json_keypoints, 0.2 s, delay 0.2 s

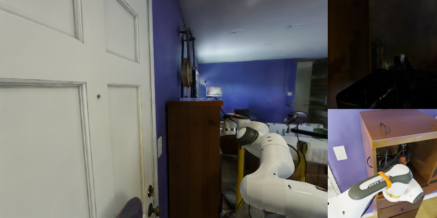R 635 517 -249, -40 92 0, 92 40 2, 6. Camera -625 97 100, 87 48 -13, 48 -88 -3
{"arm": {"points": [683.4, 407.1, -249.0, 623.4, 511.8, -248.8, 647.4, 522.3, -248.3]}}

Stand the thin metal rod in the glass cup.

{"arm": {"points": [685.7, 370.9, -245.0, 626.4, 475.4, -252.8, 644.9, 483.9, -252.9]}}
